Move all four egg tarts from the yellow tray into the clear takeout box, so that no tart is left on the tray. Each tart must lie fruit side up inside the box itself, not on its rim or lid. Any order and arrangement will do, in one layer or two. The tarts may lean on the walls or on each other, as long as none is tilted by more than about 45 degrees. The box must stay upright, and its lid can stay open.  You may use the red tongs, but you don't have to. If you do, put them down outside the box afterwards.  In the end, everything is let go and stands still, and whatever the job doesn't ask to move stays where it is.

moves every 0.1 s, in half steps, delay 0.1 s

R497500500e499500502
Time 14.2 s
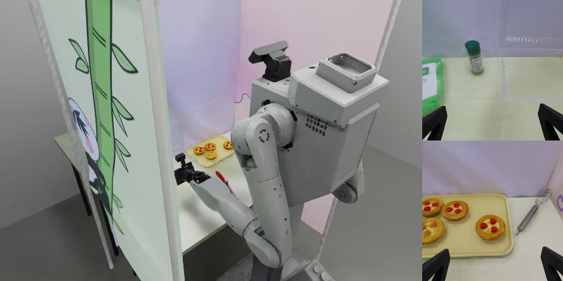C534 R551747627441535572577501563090e649737502 L457747551440536571577501564089e562738432

R493504502500498500500e495502503
R485506503501496498500e491506508
R475510502500492497500e486508514
R464512506500490497500e478512521
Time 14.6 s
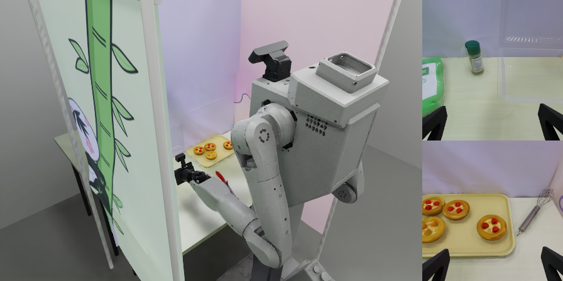C534 R548748627438536570575500566090e647738504 L457747551440536571577501564089e562738432

R457512508501488496500e474514525
R451514509502486494500e471516528
R447518508501484493500e468516533
R441520508501482493500e463518535
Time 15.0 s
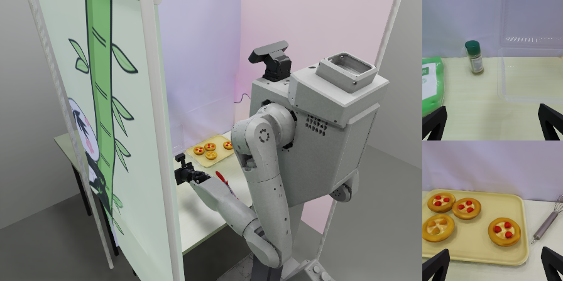C534 R540751628433538564568496573090e643740508 L457747551440536571577501564089e562738432

R437520507501482493500e460518539
R434520508499480492500e457518542
R430520506499478492500e454516545
R430518512500480490500e451516550
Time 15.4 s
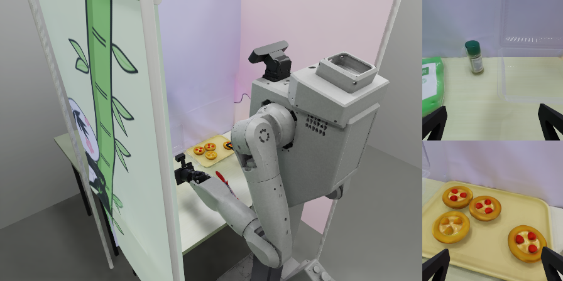C534 R528756628427543553555492583090e636743516 L457747551440536571577501564089e562738432

R427520510499478489500e449514552
R428518508497478487500e448512553
R430518509499478486500e447510555
R430516509499478486500e446508556
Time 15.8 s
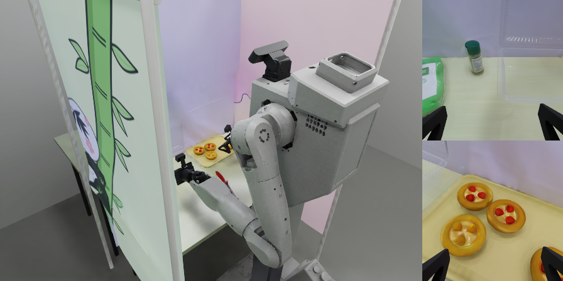C534 R515762628424552539539488591090e627746526 L457747551440536571577501564089e562738432

R431516511499478486500e444504555
R436512512499480486500e444502555
R439510511497482485500e444500555
R440508510496482483500e444496555
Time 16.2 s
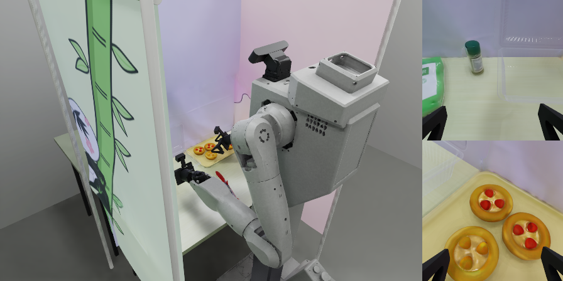C534 R503766629426562526523487596090e618746537 L457747551440536571577501564089e562738432

R446506512497482485500e444494555
R449502515497484485500e445492553
R454500514496486483500e448490553
R456498513497486485500e449488552
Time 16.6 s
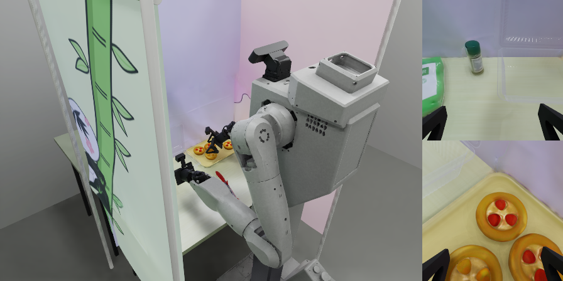C534 R495769630432572515509488599090e608745547 L457747551440536571577501564089e562738432

R459494515497488485500e452486548
R464494515497490485500e454484545
R466490516497490487500e455484541
R472490515497492487500e461484538
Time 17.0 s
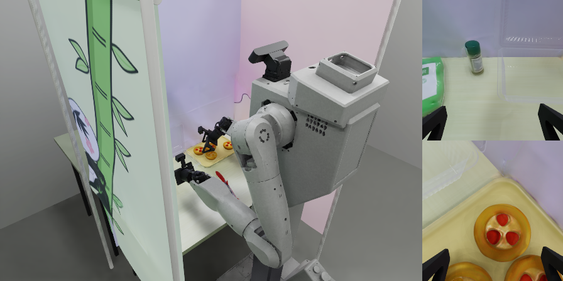C534 R489769633440580508499490599090e600743556 L457747551440536571577501564089e562738432

R476490514497494487500e463484535
R477490509498494490500e467484530
R478490511498494490500e470486527
R482492509498496493500e474488522
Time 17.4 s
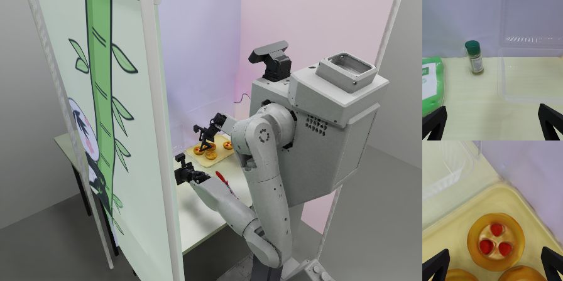C534 R486769635447585503494492600090e595740562 L457747551440536571577501564089e562738432

R484490507499498494500e479490516
R487492503e483492512
R490496500498498499500e489494507
R493498499e492496504
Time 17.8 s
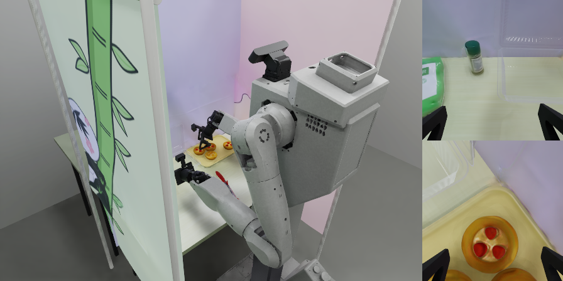C534 R484767636450586503493493599090e592739565 L457747551440536571577501564089e562738432

R493498499
R493498499
R494496498
R496498499
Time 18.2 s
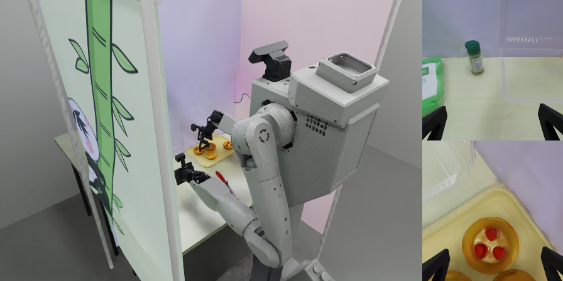C534 R484767636450586502493493600090e592739565 L457747551440536571577501564089e562738432

hold
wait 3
R498514499497500495500
R497526497495500491500
R497536497493500489500
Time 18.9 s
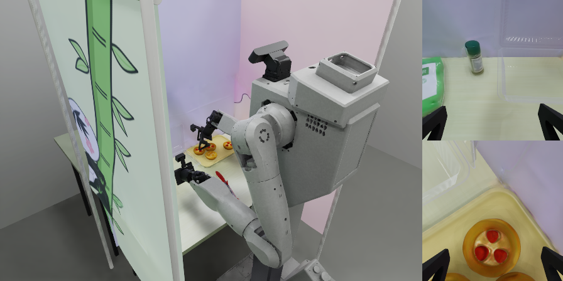C534 R483770636452588500492496600090e590738565 L457747551440536571577501564089e562738432

R498538499492500488500e472492500
R500536500495500491500e472494490
R494528498
R495522496
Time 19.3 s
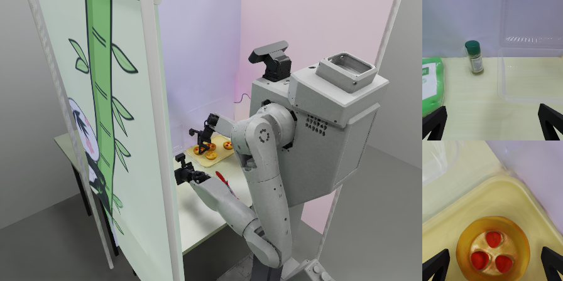C534 R483777636458591497492500600090e586737565 L457747551440536571577501564089e562738432

R500520497
R503512500
R503506500
hold
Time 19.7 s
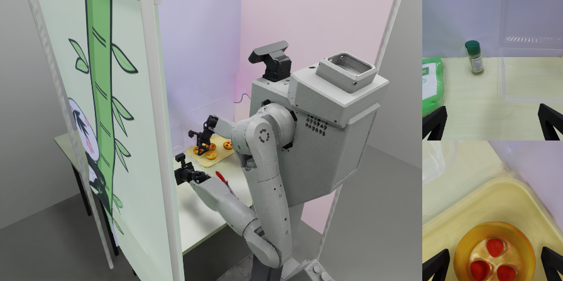C534 R483779636458591497492499600090e586737565 L457747551440536571577501564089e562738432

hold
R500500500500500500471
R500500500500500500471
R500500500500500500485
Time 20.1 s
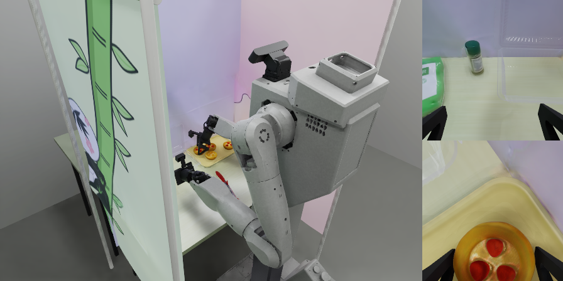C534 R483779636458590497492499600068e586737565 L457747551440536571577501564089e562738432

R500500500500500500494
R500500500500500500493
R500500500500500500493
R500482500
R500462500
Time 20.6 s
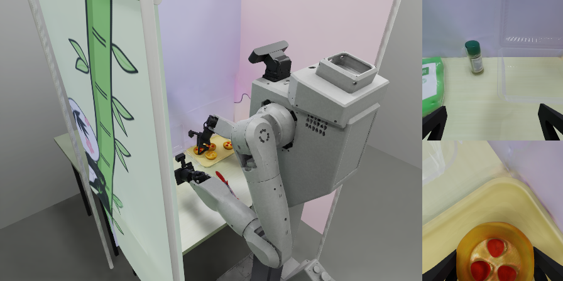C534 R483779635458590497492500600068e586737565 L457747551440536571577501564089e562738432

R501436498502494501490
R503420500504488501490
R508416475506482502504e515502510
R511420446509478502500e524510494
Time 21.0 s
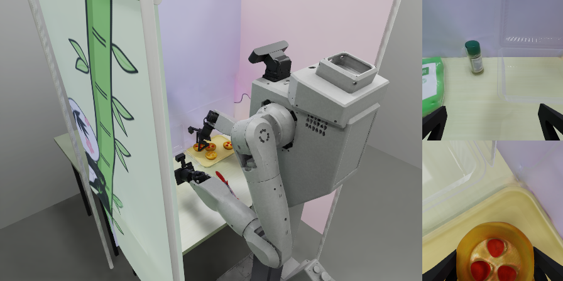C534 R484765633458590494484499599068e588737566 L457747551440536571577501564089e562738432

R488456402507472504490
R471498369505468504490
R442514382503470503504
R416508401505472504500
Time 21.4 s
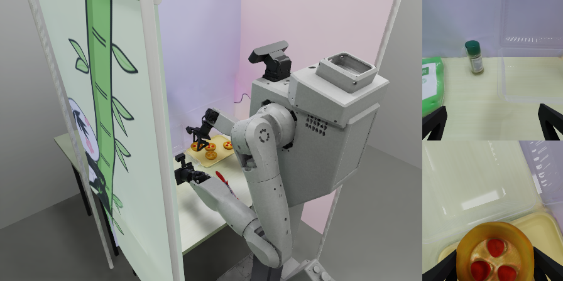C534 R479761610457590489464495593068e588738563 L457747551440536571577501564089e562738432

R403492432506474505490
R406484448506478505490
R423486462505482504504e454476524
R436490468503484503500e464478527
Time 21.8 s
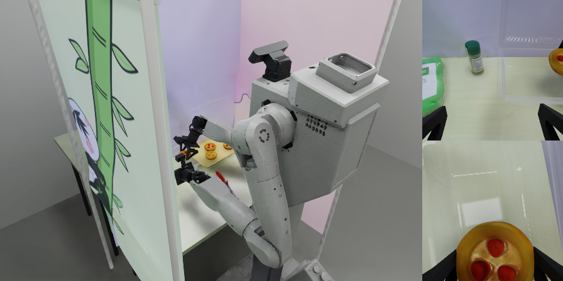C534 R459760595457589483448490585068e579736560 L457747551440536571577501564089e562738432

R460496482504490498490
R471496497504496501490
R483496496502496501504
R494498495e498496514
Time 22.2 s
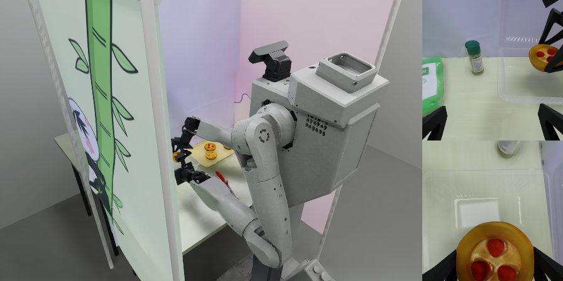C534 R454760594457589484445489583068e576733563 L457747551440536571577501564089e562738432

R498498499501500498490e503498515
R502498507
R501498511503502500504
R501496508
